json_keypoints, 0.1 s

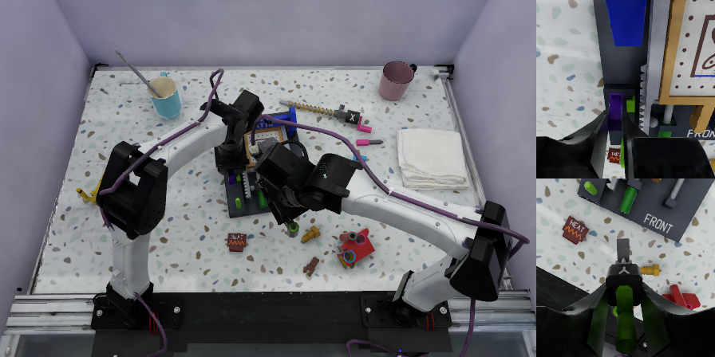R 188 -26 170, 42 27 -87, 55 -83 1, 36. L 337 101 66, 26 10 -96, 14 -99 -6, 15. Camera -168 10 949, 48 0 -88, -1 -100 0
{"right": {"points": [137.8, -58.6, 274.3, 172.4, -3.0, 169.9, 203.3, -49.7, 170.3]}, "left": {"points": [306.3, 89.7, 181.1, 339.4, 84.4, 64.6, 334.5, 118.5, 66.8]}}

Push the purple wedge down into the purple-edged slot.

{"right": {"points": [137.8, -58.5, 274.3, 182.3, -18.0, 170.0, 193.3, -34.7, 170.2]}, "left": {"points": [305.4, 89.4, 192.4, 337.3, 91.6, 76.4, 334.5, 111.3, 77.7]}}
